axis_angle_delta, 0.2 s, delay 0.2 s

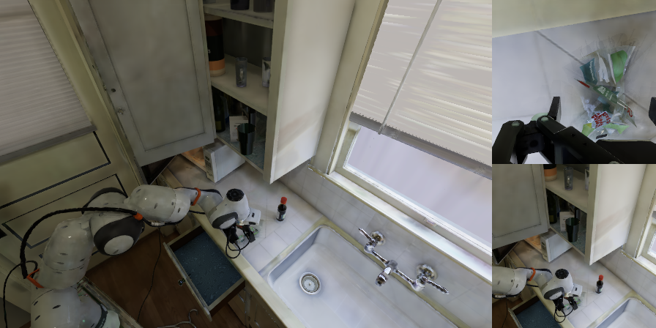R 630 -298 48, 14 -6 -99, 45 89 1, 88. Camera 97 -627 1074, 64 39 -66, 52 -85 0

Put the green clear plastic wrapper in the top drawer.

position: 1.2 -0.3 -2.3; rotation: -0.14 -0.99 0.02 1.3; gripper: 8.8
